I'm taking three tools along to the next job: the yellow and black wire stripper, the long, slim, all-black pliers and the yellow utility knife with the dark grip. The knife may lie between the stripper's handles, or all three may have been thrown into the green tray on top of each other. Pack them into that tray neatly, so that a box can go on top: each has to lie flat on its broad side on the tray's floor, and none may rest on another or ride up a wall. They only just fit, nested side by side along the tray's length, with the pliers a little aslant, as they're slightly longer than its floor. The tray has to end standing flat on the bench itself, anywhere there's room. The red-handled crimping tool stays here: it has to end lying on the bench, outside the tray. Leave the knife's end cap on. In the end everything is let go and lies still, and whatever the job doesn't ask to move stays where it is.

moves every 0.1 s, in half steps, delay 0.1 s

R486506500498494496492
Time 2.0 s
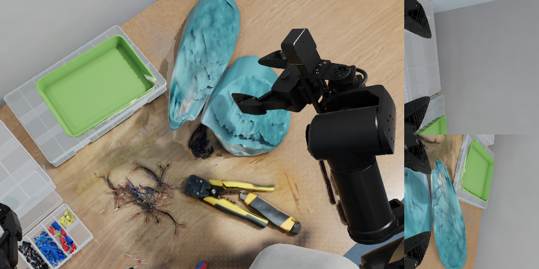C568 R524731374436561546559501581093e586721277 L396726302448526581584500554093e482723185

R474512500496488491492
R457518501498480485494
R445524501497476482500
R440526502498474480500
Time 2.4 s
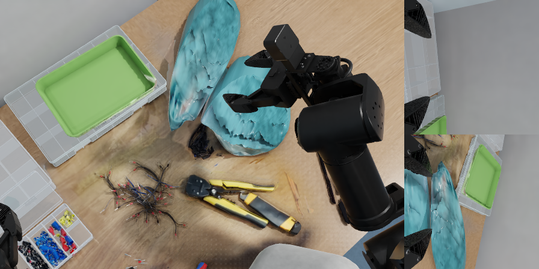C568 R517734373436567538550498587085e587719284 L396726302448526581584500554093e482723185

R441526503498474480500
R440524502500474478500
R440524502501472479500
R440524502504472479500
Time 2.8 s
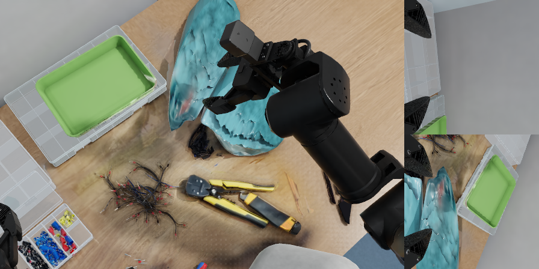C568 R505740374441576526532493594085e585714297 L396726302448526581584500554093e482723185

R442526501504474479500
R440524502506472480500
R443524504507472481500
R444524502509472482500
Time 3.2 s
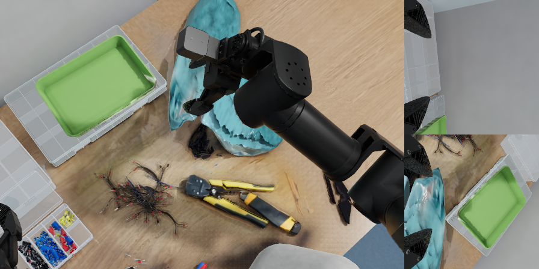C568 R493745374448583518511486598085e579708307 L396726302448526581584500554093e482723185

R442524501510472480500
R442524501510472480500
R441524503511472483500
R443524504512472484500
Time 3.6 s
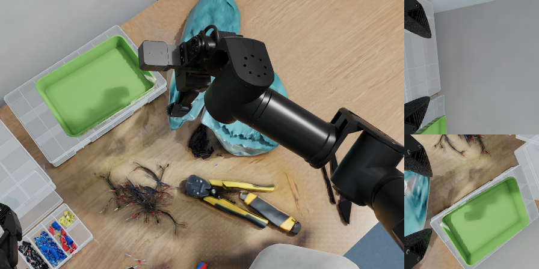C568 R481750374456589514488479597085e571702313 L396726302448526581584500554093e482723185

R443524504515472484500
R443524504517470485500
R443524504516470486500
R452522505515476488500
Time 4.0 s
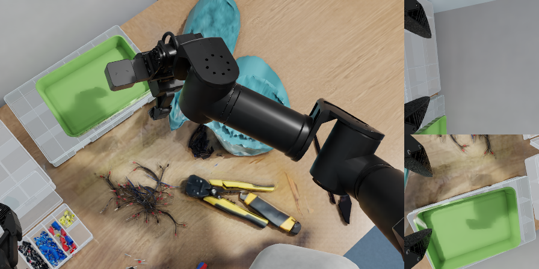C568 R469755375462591514465472589085e561697315 L396726302448526581584500554093e482723185

R456518505514478490500
R467514503510482492500
R476510504509488494500
R489506502505494496500
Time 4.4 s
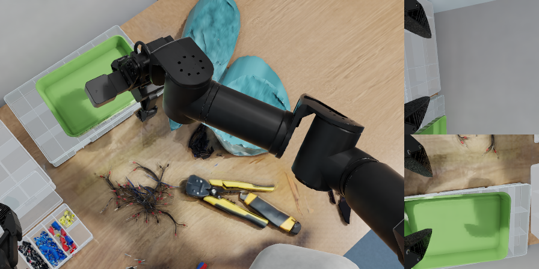C568 R461759375466592517451467580085e553693316 L396726302448526581584500554093e482723185

Re502490508
Re506494509
R503498507
hold
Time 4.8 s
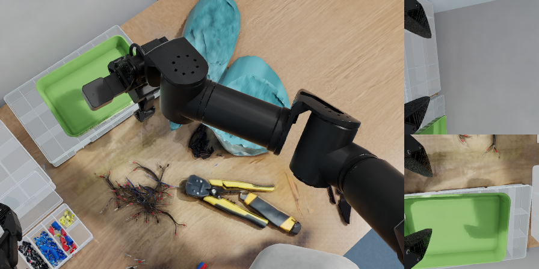C568 R460760375467593517449467579085e552691316 L396726302448526581584500554093e482723185

hold
hold
hold
R503506499498500499460
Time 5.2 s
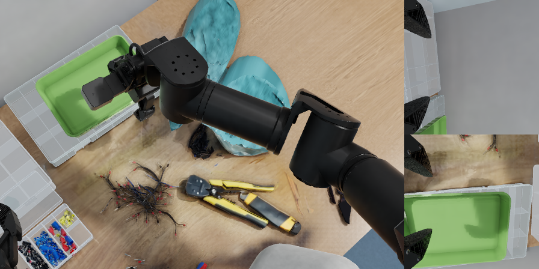C568 R460759375467593518449466579085e552691316 L396726302448526581584500554093e482723185

R504510498495500497460
R505512496493500496463
R502510497493500496481
R504512498493500496493
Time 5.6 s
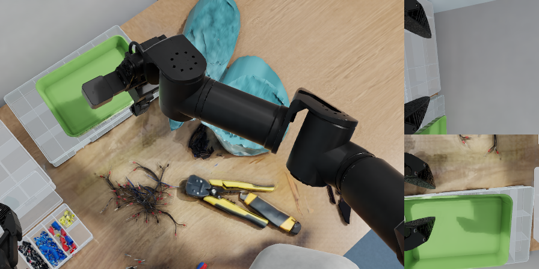C568 R461761375469594514448470580045e550690316 L396726302448526581584500554093e482723185

R501512498
R501512498
R499512497
R501514498
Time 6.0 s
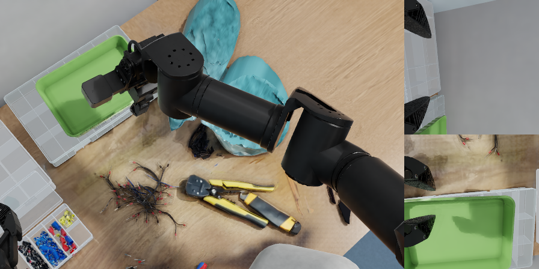C568 R461763375470595512448473581041e548688316 L396726302448526581584500554093e482723185

R501516498e501494506
R501518498e501492506
R506512506
R505512503
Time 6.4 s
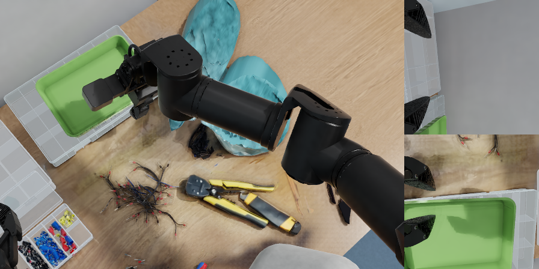C568 R461766374470595512448473581041e548688317 L396726302448526581584500554093e482723185

R502512501
R499510497
R499506497
hold
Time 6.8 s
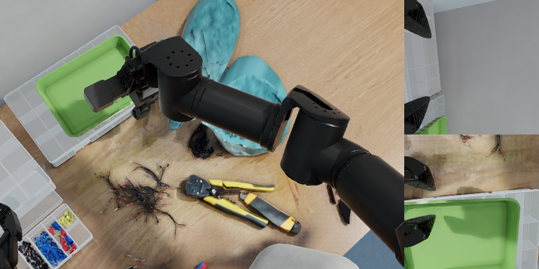C568 R461768375470595512448473581041e547688316 L396726302448526581584500554093e482723185

hold
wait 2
R500502500500500500460
R500502500500500500460
R500500500501500498470
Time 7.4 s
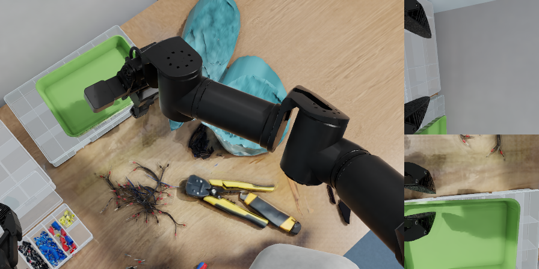C568 R461768375470595512448473581020e547688316 L396726302448526581584500554093e482723185

R500500500500500500490
hold
hold
hold
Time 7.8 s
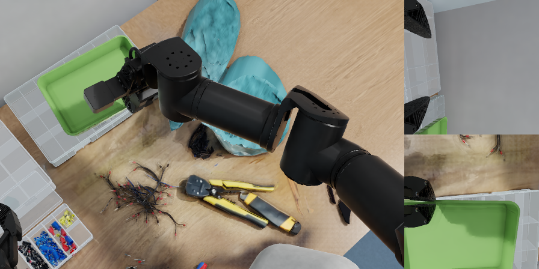C568 R461768375470595512448473581002e547688316 L396726302448526581584500554093e482723185

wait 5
R498484499
R498470499
R498430503
R499398502
R528406504503504502499
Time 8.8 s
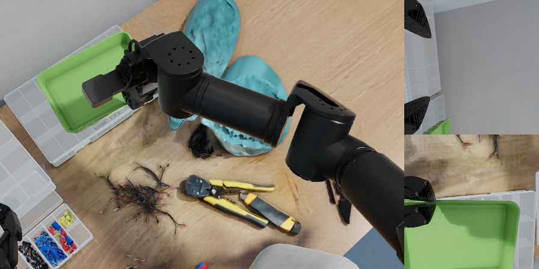C568 R462760374471595511448475581002e551688318 L396726302448526581584500554093e482723185

R559432500503510502499
R598474498502516501499
R610494491502516501499
R625504489500518500499
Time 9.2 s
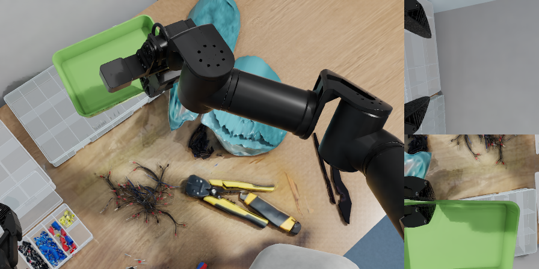C568 R477748374471595515456473585002e567690322 L396726302448526581584500554093e482723185

R630502490500520500499
R633500492500522500499
R632500489500520500499
R635500489500520500499
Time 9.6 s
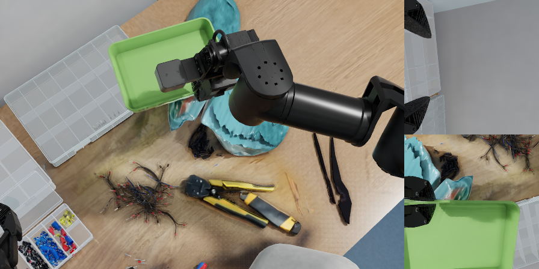C568 R504748373474595519469473591002e590693321 L396726302448526581584500554093e482723185

R637502490500522500499
R633502492500522500499
R631500491500520500499
R623500493501520498499
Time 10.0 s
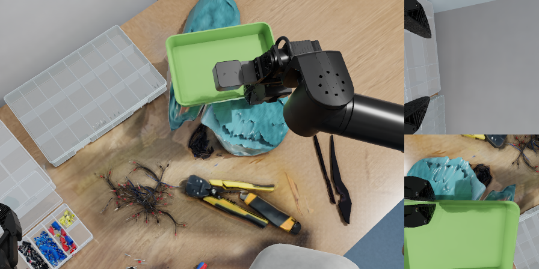C568 R532748371477595523484473595002e612692314 L396726302448526581584500554093e482723185

R616502493501518498499
R609502493500516500499
R608500495500518500499
R612500495500520500499
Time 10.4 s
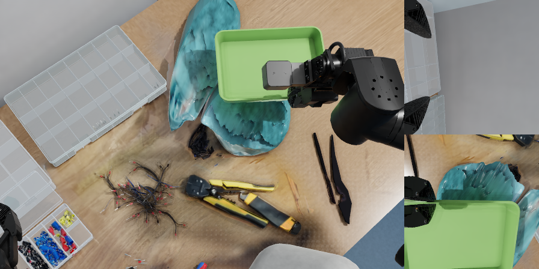C568 R555748370481595526496473596002e628689304 L396726302448526581584500554093e482723185

R616502493500520500499
R629506492500520500499
R636510491501522498499
R636534491501524498499
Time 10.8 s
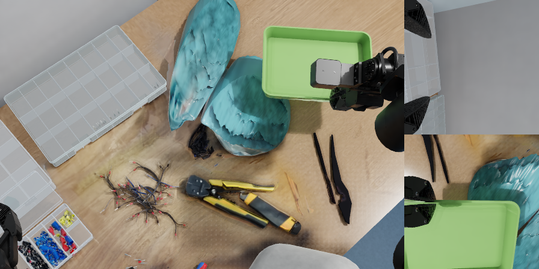C568 R579749369484594529509473596002e638689288 L396726302448526581584500554093e482723185

R626558492498522499499
R592580492498516499499
R556586498500510500499
R525572494497506501499
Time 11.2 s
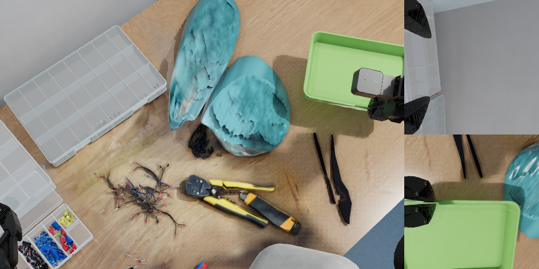C568 R600761368488594531520472594002e641692273 L396726302448526581584500554093e482723185

R510554495
R498526499
R499512497
hold
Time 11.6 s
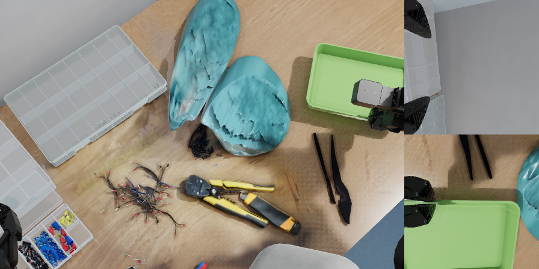C568 R602770367489595530522473594002e639695271 L396726302448526581584500554093e482723185

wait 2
R499506502
R502510501
R504512498
R504514498
